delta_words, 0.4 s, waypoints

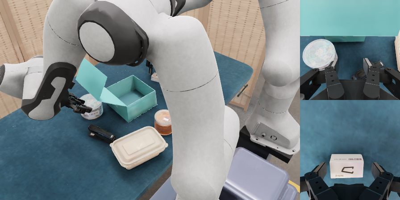R 46 792 1096, -7 98 -21, 90 -3 -43, 82. L -251 669 729, 51 74 44, 65 -1 -76, 47. Camera 820, 0 66 75, 100 0 0

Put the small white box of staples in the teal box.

R left 6 down 8 away 3 tipaway 1 tipleft 1 close 53 L right 0 tipaway 0 open 1
